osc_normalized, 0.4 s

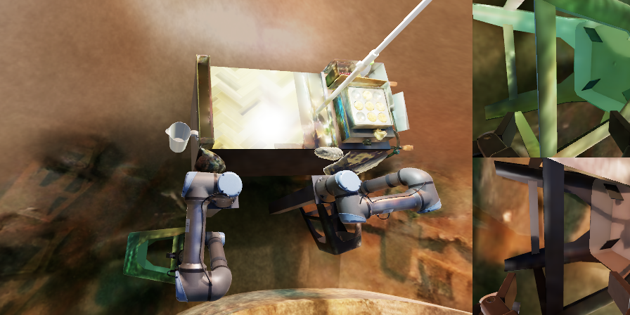R -104 -735 460, -2 0 -100, -98 -20 1, 87. L -302 538 441, 3 28 -96, 11 95 28, 88. Camera -240 544 2297, 29 -22 -93, -7 -98 21

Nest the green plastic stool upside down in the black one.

[0.007, -0.004, -0.078, 0.000, 0.000, 0.000, -0.99, -0.002, -0.003, -0.073, -0.014, 0.001, 0.000, -1.00]
